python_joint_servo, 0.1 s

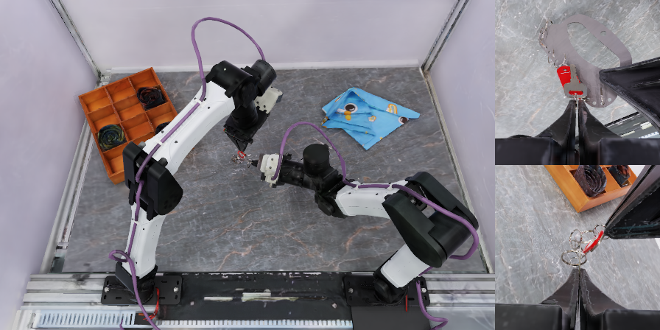R joints 38 92 34 47 -29 -37, 297 16 136, 36 92 -17, 83 -23 51, 2. L joints -39 122 128 -84 -1 -3, 324 45 181, 16 -11 -98, -58 -81 0, 2. Camera -164 2 955, 49 4 -87, 1 -100 -4
right.servo_j([0.666, 1.611, 0.592, 0.814, -0.510, -0.649])
right.gripper.move(0.002)
left.servo_j([-0.682, 2.137, 2.239, -1.467, -0.020, -0.058])
left.gripper.move(0.002)

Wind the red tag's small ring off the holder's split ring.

right.servo_j([0.683, 1.633, 0.576, 0.905, -0.490, -0.736])
right.gripper.move(0.000)
left.servo_j([-0.684, 2.121, 2.225, -1.470, -0.023, -0.062])
left.gripper.move(0.000)
